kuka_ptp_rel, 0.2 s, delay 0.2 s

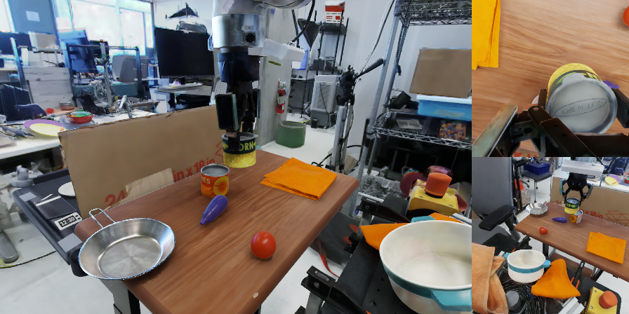R joints -2 22 7 -118 -5 134 -10, 567 44 144, -9 -1 -100, -31 95 2, 67. Camera 261 417 303, 60 -71 -36, -75 -66 5

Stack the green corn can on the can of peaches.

PTP_REL {A1 -0.04, A2 1.37, A3 -0.12, A4 1.92, A5 -0.10, A6 0.48, A7 0.15}
GRIP(66.3)
